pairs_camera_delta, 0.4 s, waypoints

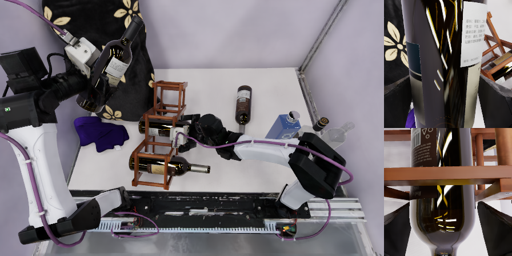R -40 1 808, -80 -19 57, 8 -98 -20, 83. L -252 -141 579, 49 -52 69, 77 63 -7, 75. Camera 853, -3 -49 -87

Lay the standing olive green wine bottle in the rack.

R: position x=+12 y=+35 z=-5 rotation rx=-4.6 ry=+6.1 rz=-2.7 grip=+2 | L: position x=+0 y=+0 z=+0 rotation rx=-0.2 ry=+0.0 rz=+0.0 grip=-41
